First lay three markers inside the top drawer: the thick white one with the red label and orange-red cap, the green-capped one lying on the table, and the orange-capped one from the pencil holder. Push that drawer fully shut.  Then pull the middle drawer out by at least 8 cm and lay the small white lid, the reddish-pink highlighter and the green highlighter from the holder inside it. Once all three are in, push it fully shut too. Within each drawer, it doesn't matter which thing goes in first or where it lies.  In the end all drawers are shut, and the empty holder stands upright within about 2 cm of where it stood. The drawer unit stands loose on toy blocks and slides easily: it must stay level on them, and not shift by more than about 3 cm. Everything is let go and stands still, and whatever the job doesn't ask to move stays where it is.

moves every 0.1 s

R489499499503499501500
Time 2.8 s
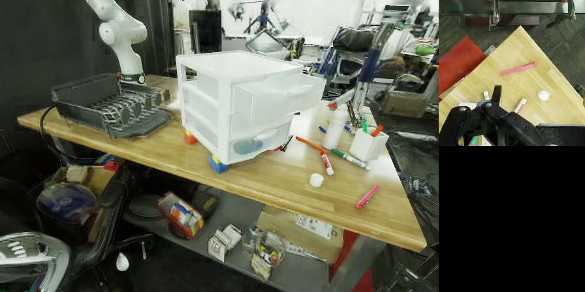C533 R623521359491596473409480463084e649429260

R477498499507499501500
R457496497513498502500
R440495494518498503500
R428493490522498504500
R424491487524498505500
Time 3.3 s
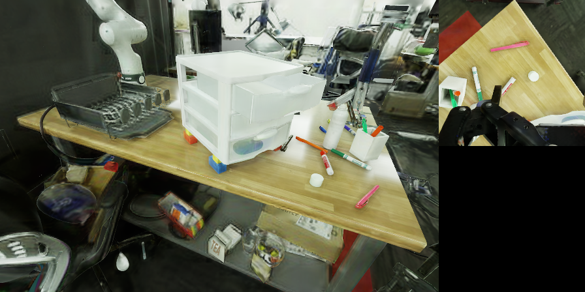C533 R604520360491599489412487455084e649429255

R423491486525498506500
R424491486526498506500
R429493487524498506500
R434494488523499506500
R448495491518499505500
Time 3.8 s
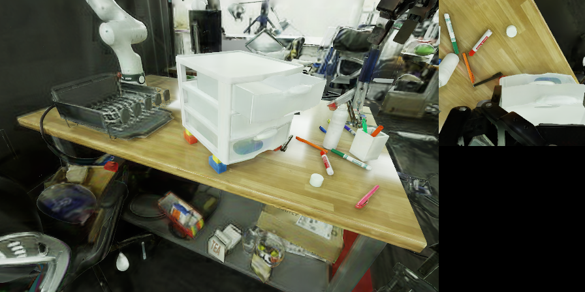C533 R574517357485597519415497448084e651432247

R461496494515500504500
R480497498510501502500
R493498501506501501500
R501498502504501501500
R504499502503501500500
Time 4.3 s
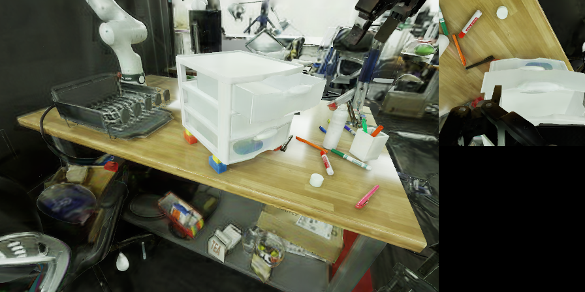C533 R566516356482595527415499447084e650432245

R504499501
R505499501
R504499501
R503499500
R502499500
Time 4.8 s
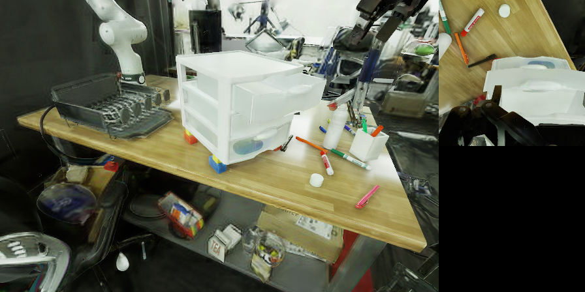C533 R566516356482594529415500447084e651432244

hold
hold
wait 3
R492505509497500498500
R483510516494500496500
R467518531488499493500
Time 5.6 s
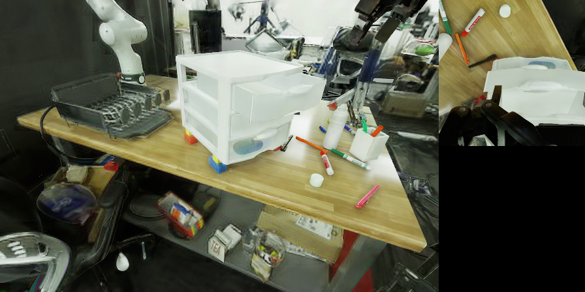C533 R565517357483594528415501447084e648432248

R453524544483499490500
R444532554478498487500
R438537560476498485500
R445545554479499488500
R454549545483499491500
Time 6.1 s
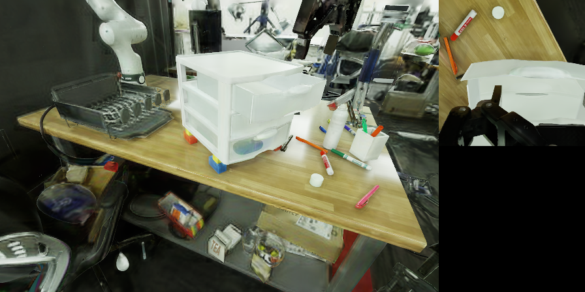C533 R550527372495600508416501446084e630429277

R469553529488500494500
R482553515492500496500
R492543502495500497500
R498534496
R505520485
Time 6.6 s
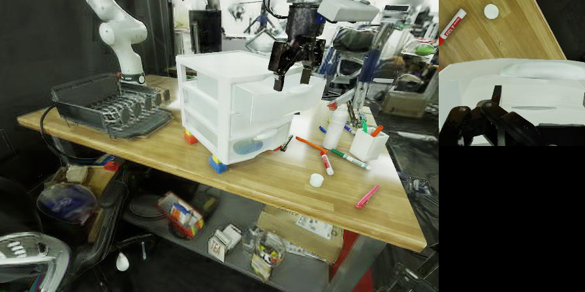C533 R545545377500600500416500446084e620433293

R513510475
R519504467
R523499461
R525497459
R524497459
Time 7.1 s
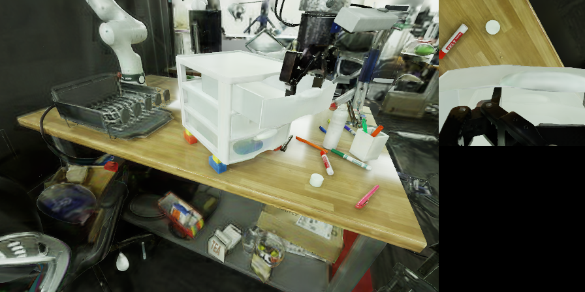C533 R551547368501600500416501445084e623431288

R517498468
R510498477
R504499485
R501500489
R499501491
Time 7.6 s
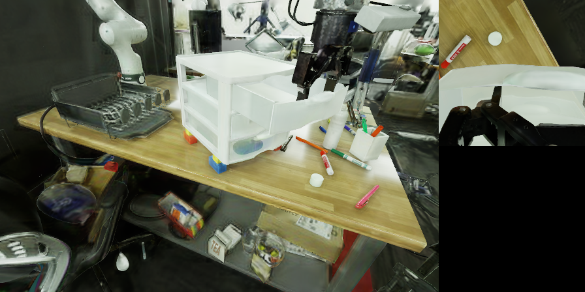C533 R555547363501600501416502445084e627429282

R498501491
R498500493
R498500495
R499499497
hold
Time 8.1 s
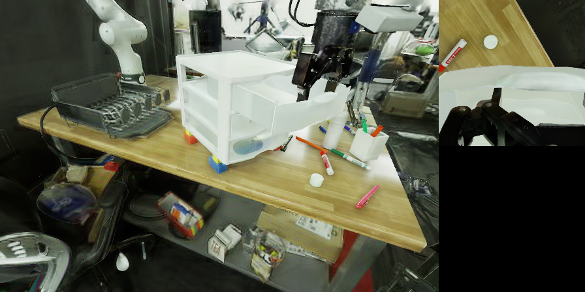C533 R554547361500600500416500446084e627429281

hold
hold
hold
hold
R499489505
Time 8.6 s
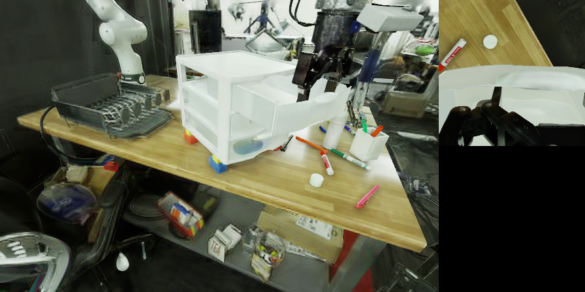C533 R554547361500600500416500445084e627429281

R496477508
R498462509
R500450509
R515456519496505498488
R529466529494510498488
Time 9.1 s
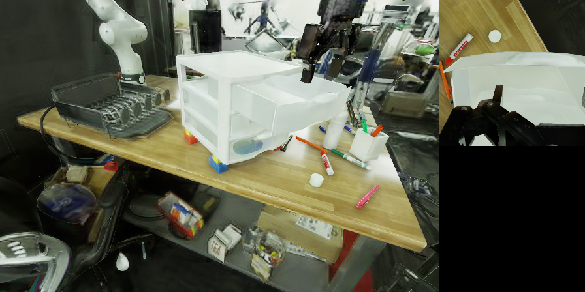C533 R556534365499600500415499447077e630428278

R547482544491515497475
R559495555488518497484
R565507558487519497472
R566517559487519497482
R565526555486521496490
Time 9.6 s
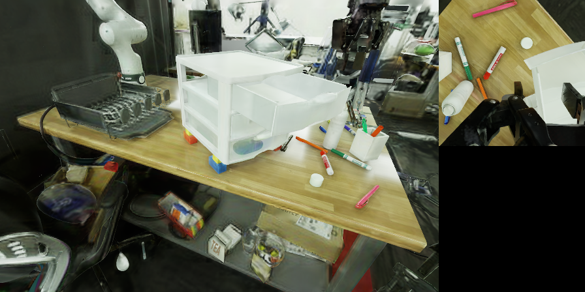C533 R580532382500599488405496468044e631430286

R564532551485523496500
R564537547484523496500
R565540545484523496500
R565542544485523495500
R565544543485523495500
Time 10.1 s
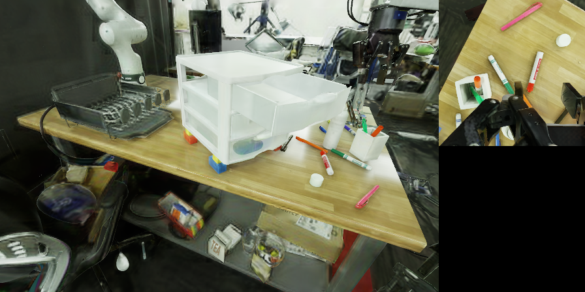C533 R607545396497596473400495496044e630436303

R563546541485524495500
R561547539485524495500
R550550529487520496500
R538553521490516496500
R520550508493510496500
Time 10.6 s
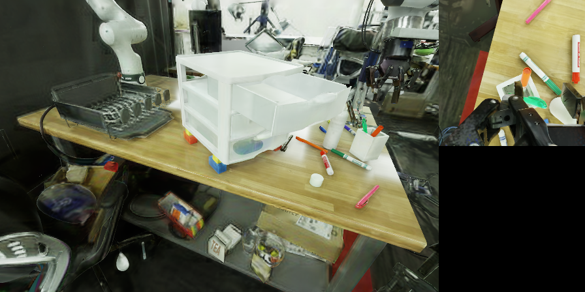C533 R629562404491592461402498519044e632446321

R507545500495507497500
R500530501497505497500
R498518503499504497500
R499509504499504497500
R498505504500503497500
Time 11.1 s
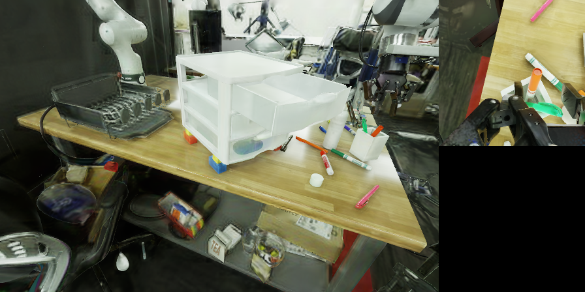C533 R630570403491591458402500521044e632450325

R498505504500503498500
R498505504500503498500
R499505503499503498500
R500505503
R502504503
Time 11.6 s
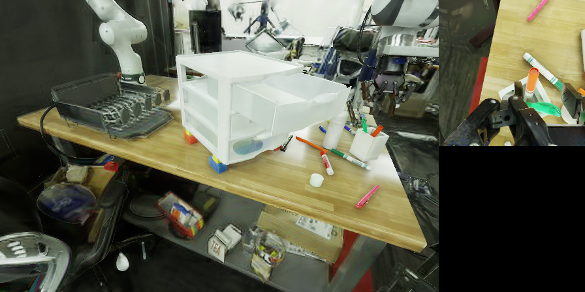C533 R629571404491591459403501524044e632451326

R503503503
R503501502
R503500501
R502499500
R502498499
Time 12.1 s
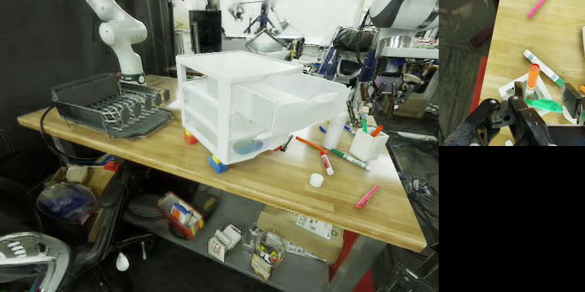C533 R630572405491591459403502524044e632452327

R501498498
R501498497
R500499497
R500498497
R500498497
R500499498
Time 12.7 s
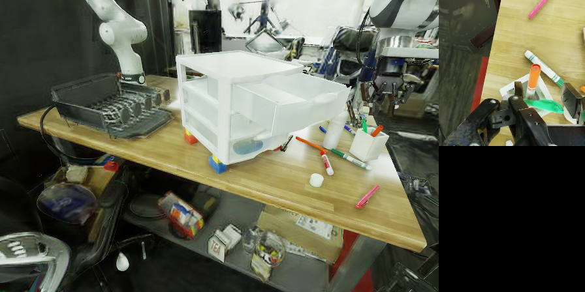C533 R630572404492590458403502524044e632452327

hold
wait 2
R500508496500500500493
R499518492499500501493
R498527488499500501495
R497535486
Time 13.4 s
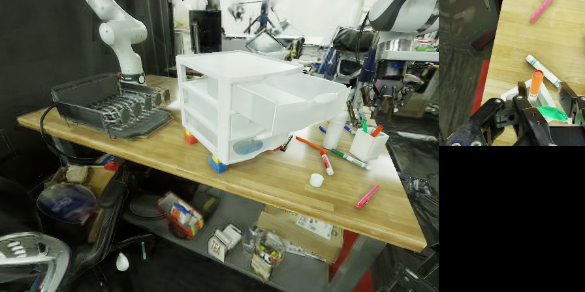C533 R630575402492589456403503524036e632452327

R497536488
R496533489
R497523494
R497514497
R497508501503500502500
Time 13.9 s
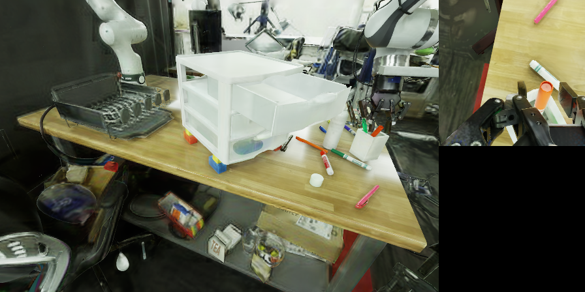C533 R630583398492589455403504523037e632454329

R497505502503500502500
R497505502503500502464
R497505502502500502464
R497504500502500502466
R498503500501500502476
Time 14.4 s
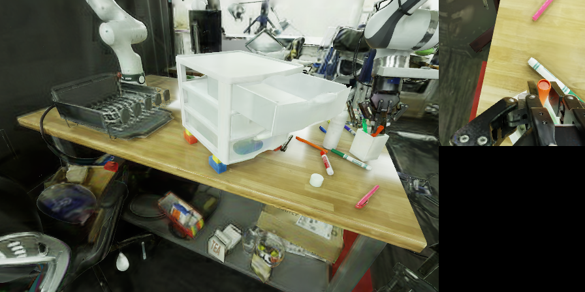C533 R629584399491590456403502524015e632454329

R499502499501500501486
R500501499501500501487
R499493497501500501487
R499485494500500500487
R498473490
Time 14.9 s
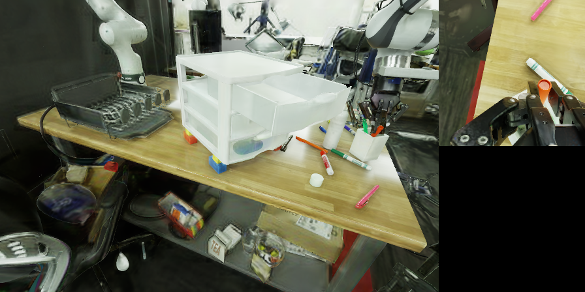C533 R629583398490590457403501524014e632453328

R497462487
R497453484
R497447480
R498445478
R499445477498500498490
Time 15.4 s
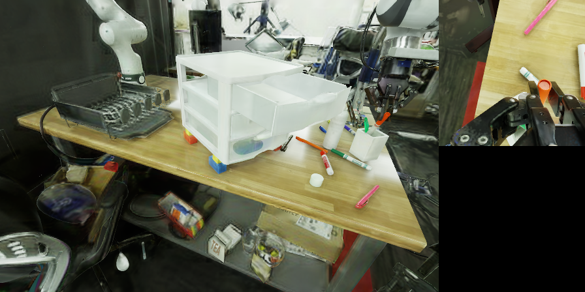C533 R626569396488590459403498523014e633445320

R500444476498501497490
R501443475498501496490
R503457479497501495490
R504472484497501495490
R506485488497501495490
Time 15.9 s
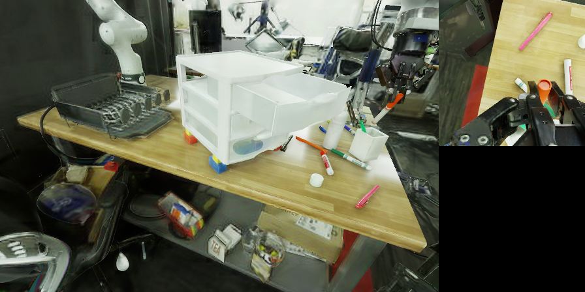C533 R624555391487590459403496522014e634439310

R507493491497501495490
R507495493497501495490
R507494495497501495490
R505494496498501496490
R503494498499501497490
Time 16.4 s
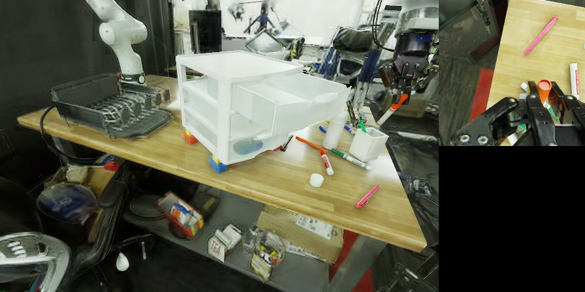C533 R626554388490590457403500523014e634438310

R501495501
R500496501
R500498502
hold
hold
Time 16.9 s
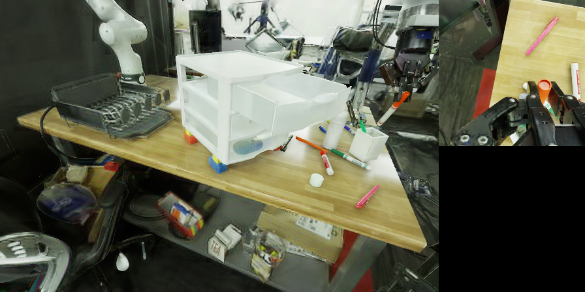C533 R626553388491590457403501524014e634438309

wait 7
R488496498503502498490
R475491495506505496490
R454481490512510492490
R438472485518513489490
R427465477522515487490
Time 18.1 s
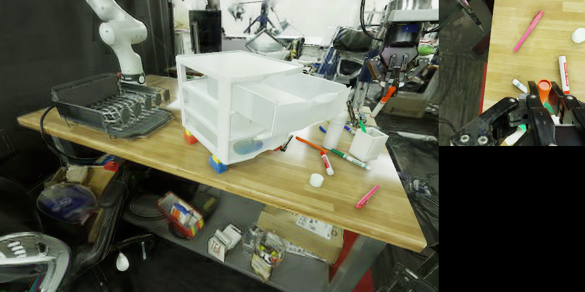C533 R613549389496594466406508533014e631435303

R424462471524516487490
R425462469525517487490
R428463469525518487490
R429465472525519487490
R430467474525519488490
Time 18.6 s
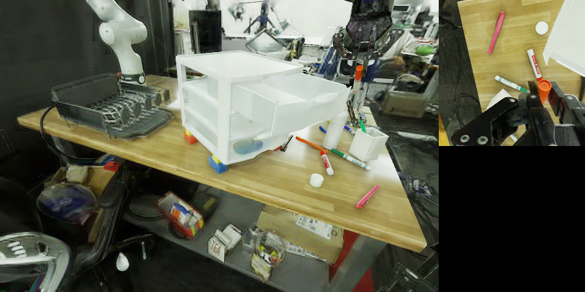C533 R582533380512599493418514555014e630429285

R429469477526520487490
R428470480527520486490
R427473482525520486490
R425475484522519487490
R432489489517515490490
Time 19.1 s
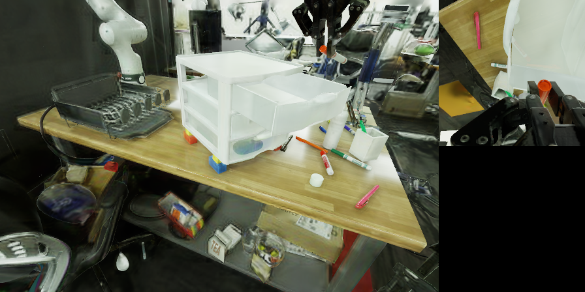C533 R555521370532592521436505576014e623430282

R439502495513512492490
R453527500509510494490
R464546502506508495490
R477561502503506497490
R486569501501503498490
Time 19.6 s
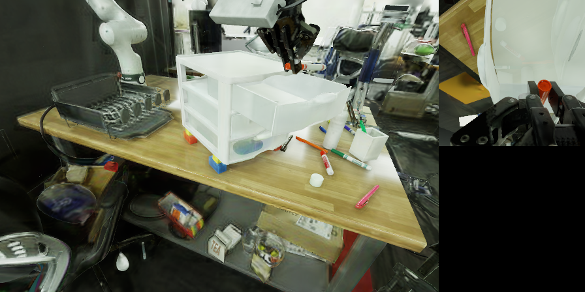C533 R541532369542586527445501584014e610436292

R490563501
R493554501
R495543500
R497536498
R498523498500498502490
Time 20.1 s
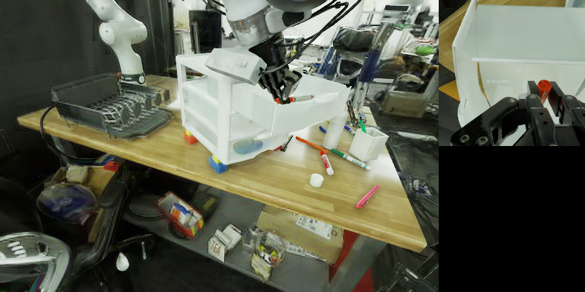C533 R539550370544586526447502585014e604441299

R498514497500498502490
R498507497500498503490
R497504496500498503490
R498504496500498503514
R499504496500498502512
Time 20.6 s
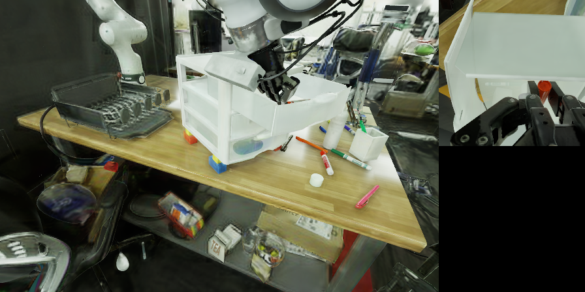C533 R539552370543586527446501584018e603442299

R500503496500499502512
R501501496
R502499497
R502498498
R501498499
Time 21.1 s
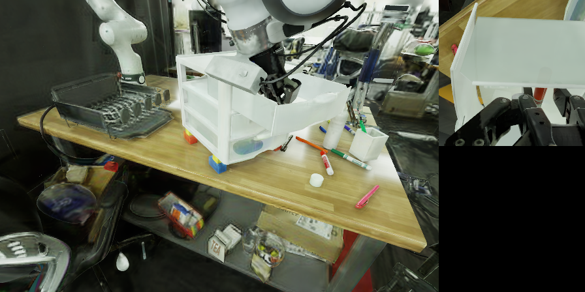C533 R539552369542587527445500584026e604441299

hold
hold
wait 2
R499488499
R499476499
R500455499
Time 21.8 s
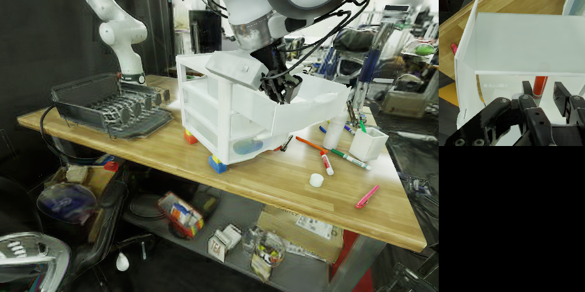C533 R539550369541587528446499584026e606440297

R501437499
R513435504497498499500
R524441510496496500500
R547461521493493502508
R566479530492490504508
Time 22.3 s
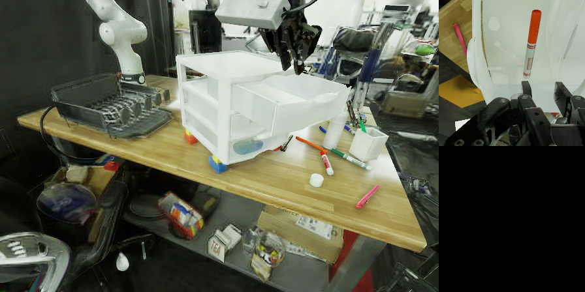C533 R545529374538588528443498582031e614434290

R580494535492489507512
R586502536493488509506
R587510530494486510511
R585516524495485511507
R580529514495483510506
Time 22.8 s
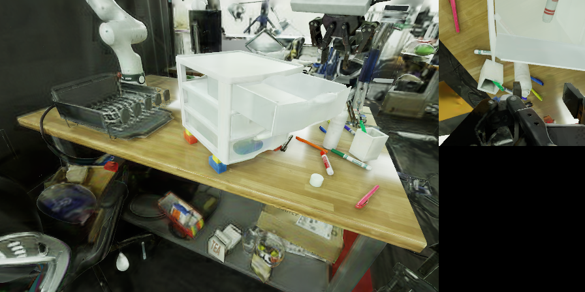C533 R576532389523594526433496574047e629429283

R576539507494483509500
R567553497494482507500
R560562491493482506500
R549571486493479505500
R541575485494477504500
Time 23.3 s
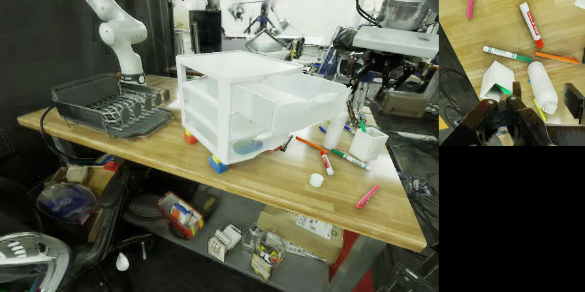C533 R601553388508597522420493560047e635429282

R523577488495475503500
R508577491495474502500
R484573498497471502500
R466569504499469502500
R462573511500474501500
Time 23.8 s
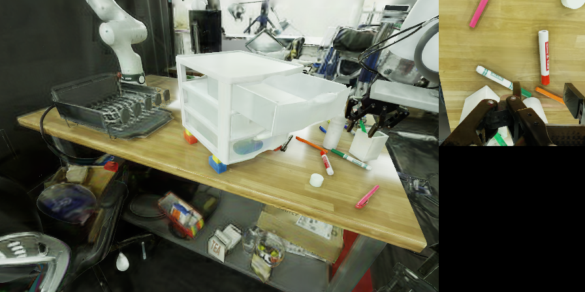C533 R600578383496598520406489532047e629433296

R465578515500481500500
R476572519499488499500
R485565521499493499500
R490545519499495499500
R492527516499496499500
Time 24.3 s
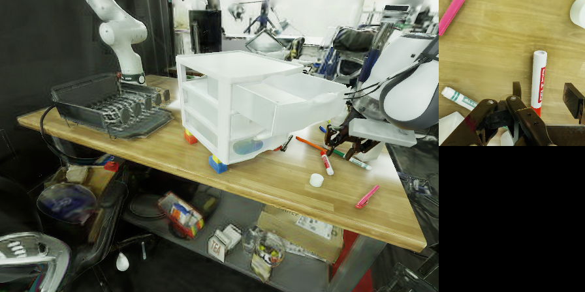C533 R594599385494598520403489522047e620444315

R493514512499496500500
R494507510499497500500
R495505507499497500500
R495505506499497500500
R497506504
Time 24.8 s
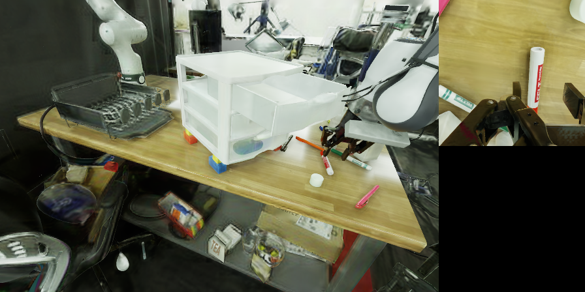C533 R593600387493598520403489520047e619446317

R498506503
R500505501
R500503500
hold
R500499498
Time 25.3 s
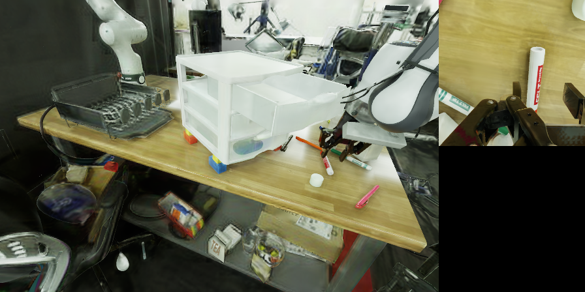C533 R592602388493598519402489519047e619447319

R500498498
R501498499
R501498499
R501498499
R500498499
R500498499
R500498499
R500510502500500500494
R500522505500500500494
R499530506500500500495
